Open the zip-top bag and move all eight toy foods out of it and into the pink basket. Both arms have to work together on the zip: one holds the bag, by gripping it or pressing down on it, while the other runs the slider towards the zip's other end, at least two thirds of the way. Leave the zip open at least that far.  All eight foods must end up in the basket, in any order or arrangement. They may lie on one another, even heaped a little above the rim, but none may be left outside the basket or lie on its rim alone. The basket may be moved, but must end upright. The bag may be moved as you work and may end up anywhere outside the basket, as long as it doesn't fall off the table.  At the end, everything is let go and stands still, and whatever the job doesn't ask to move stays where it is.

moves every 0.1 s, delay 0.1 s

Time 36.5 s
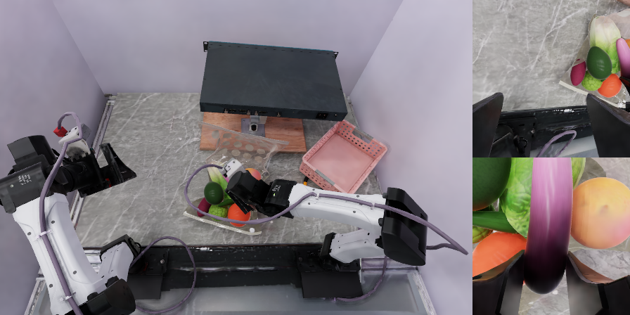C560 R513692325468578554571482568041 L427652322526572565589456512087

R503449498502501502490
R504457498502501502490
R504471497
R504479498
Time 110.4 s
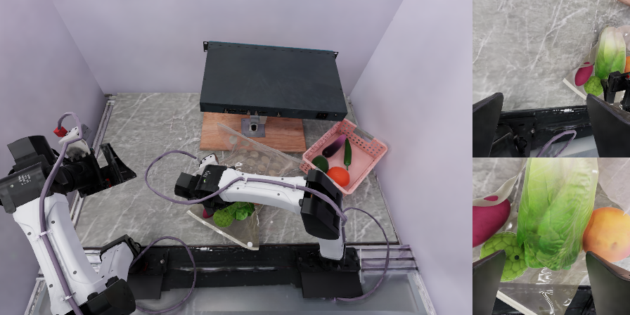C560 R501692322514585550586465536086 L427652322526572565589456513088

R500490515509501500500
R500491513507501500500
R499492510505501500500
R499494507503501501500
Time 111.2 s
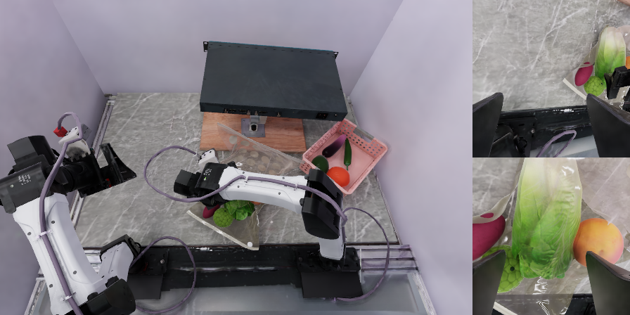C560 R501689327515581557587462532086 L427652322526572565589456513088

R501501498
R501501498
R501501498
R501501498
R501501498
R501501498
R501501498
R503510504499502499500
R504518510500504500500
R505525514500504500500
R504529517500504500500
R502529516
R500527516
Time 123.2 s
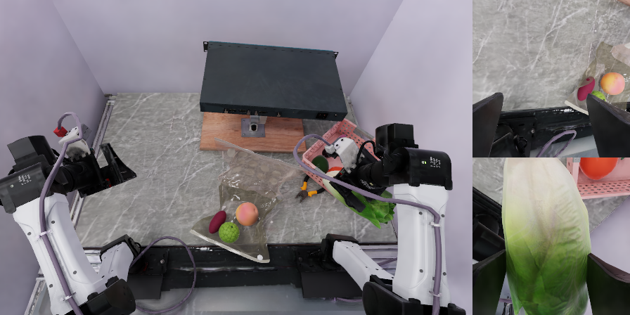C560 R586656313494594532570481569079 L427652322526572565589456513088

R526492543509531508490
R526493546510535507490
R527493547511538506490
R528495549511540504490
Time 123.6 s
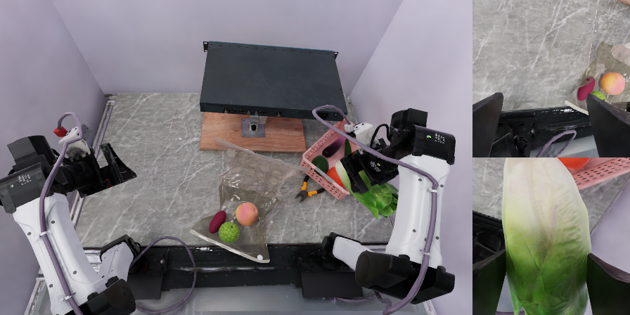C560 R596658323498595530590488542079 L427652322526572565589456513088

R530497550511541503490
R531499551512542502490
R532499552513543502490
R532501555515544501490
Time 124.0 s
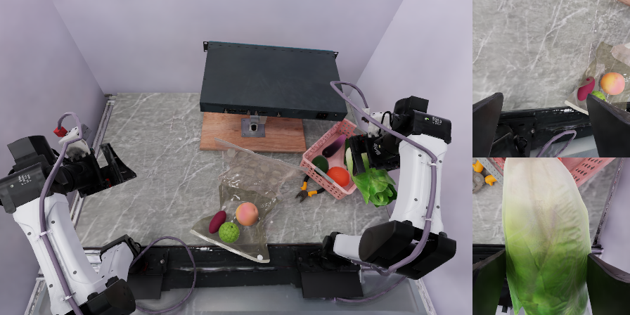C560 R603661334507595530599491508079 L427652322526572565589456513088

R533502558515544500490
R533507563517544500490
R534509566518544499490
R532514568519541499490
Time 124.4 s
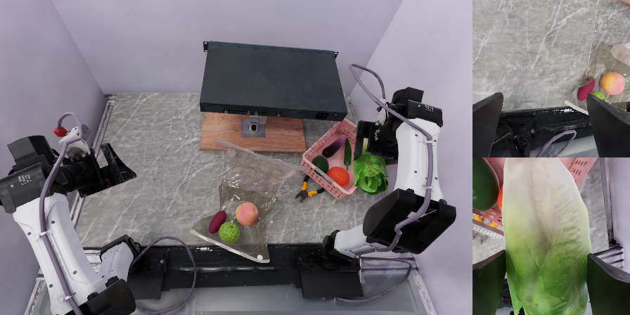C560 R610667347518594529595491470079 L427652322526572565589456513088

R531515569520538498490
R526517560519530498490
R522518551518522498490
R516519539516514497490
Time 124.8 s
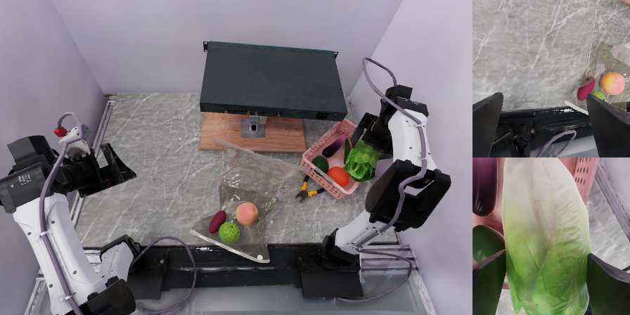C560 R617677361528592528580494440079 L427652322526572565589456513088

R512524529513509498490
R510529522509506498490
R509530522508504498490
R509524521508503498490
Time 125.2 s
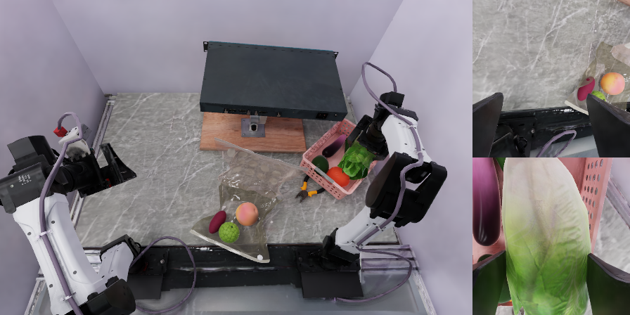C560 R619687366531590530575496434079 L427652322526572565589456513088

R508519520508502498490
R507511518508502498490
R506506516507502499490
R505502514507502499514
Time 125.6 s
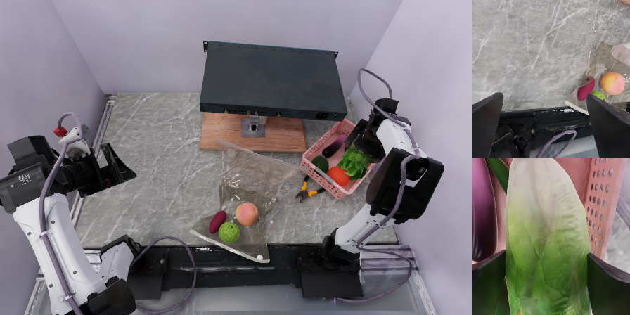C560 R620693367532589531575496434079 L427652322526572565589456513088

R504500513506502500510
R503500511505502500509
R503499510505502500500
R503498509504501500500
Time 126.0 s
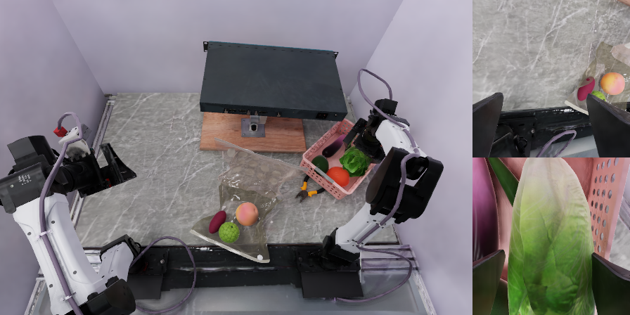C560 R620694369533589533574497433088 L427652322526572565589456513088

R502498507503501500500
R501499504
R501499502
R500498501
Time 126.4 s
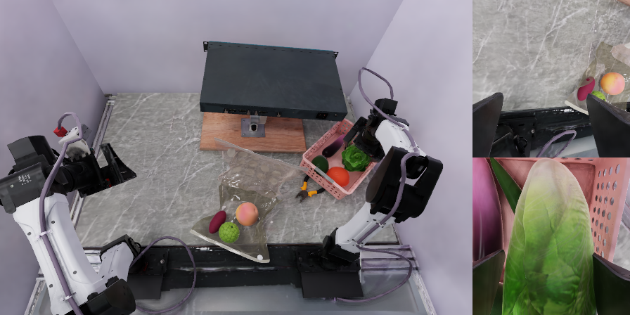C560 R621694370534588535573499432088 L427652322526572565589456513088

R500498501
R500498501
R500498501
R500498501
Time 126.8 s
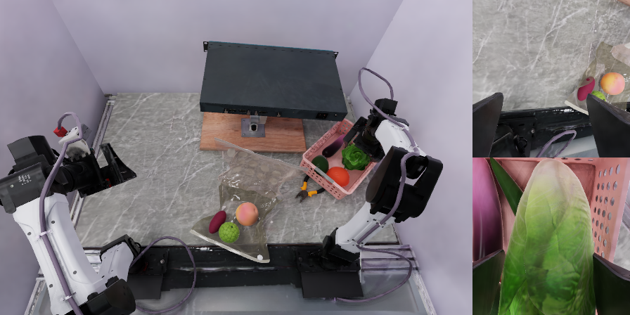C560 R621694371534588535573499432088 L427652322526572565589456513088

R500498501
R500498501
R500498501
R500498501
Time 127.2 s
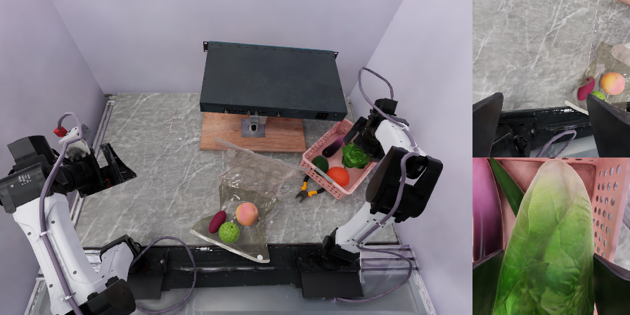C560 R621694371533588535573499432088 L427652322526572565589456513088

hold
hold
hold
R500501498
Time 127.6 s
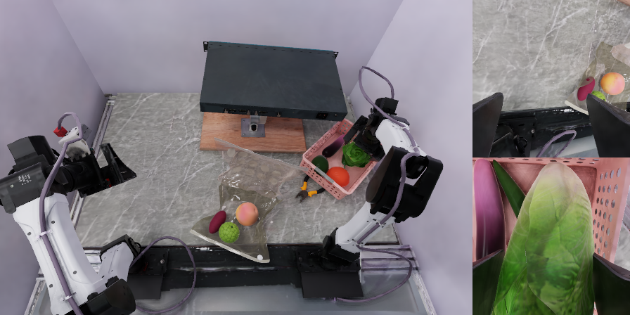C560 R621693371533587536573500432088 L427652322526572565589456513088

R499491498
R499480498
R500466499
R500457498
R496453484499496502500
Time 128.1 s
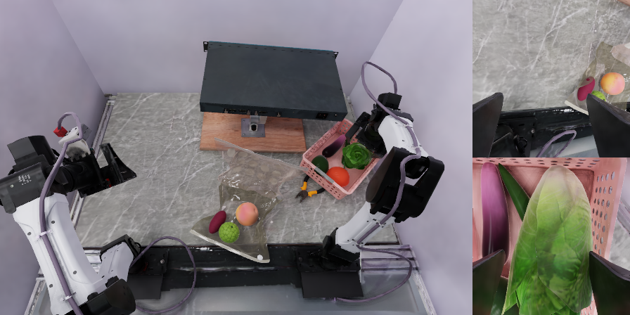C560 R621687372533587536573500432088 L427652322526572565589456513088

R491453470497492504500
R480455449494486506500
R474451437494481507500
R463452430495477508500
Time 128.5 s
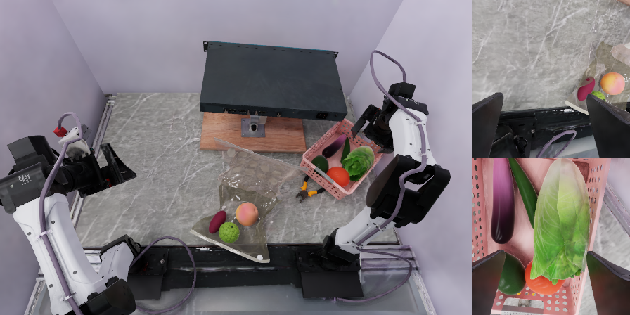C560 R619675367527589537578502437088 L427652322526572565589456513088

R454457428495474510500
R446467428494473511500
R440475428493473511500
R436484429492473511500
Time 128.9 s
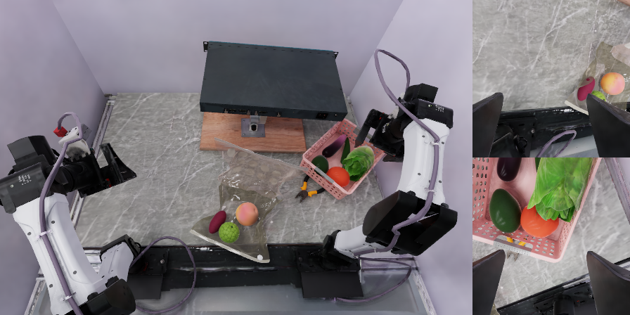C560 R608660348513591540589507455088 L427652322526572565589456513088

R431490430492474511500
R426497432491474510500
R425501434491476508500
R431505440492479506500
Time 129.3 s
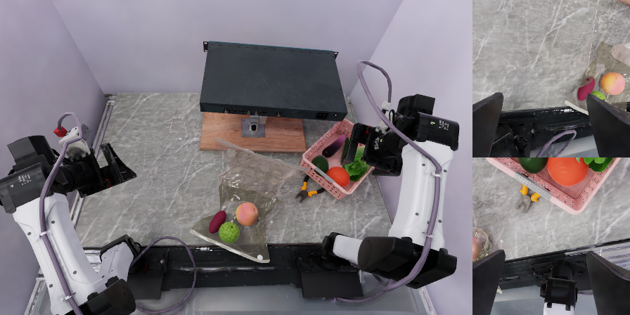C560 R592654333499592539596512474088 L427652322526572565589456513088

R438508446494484504500
R449510455495490502500
R457512463496495500500
R466513470497499499500
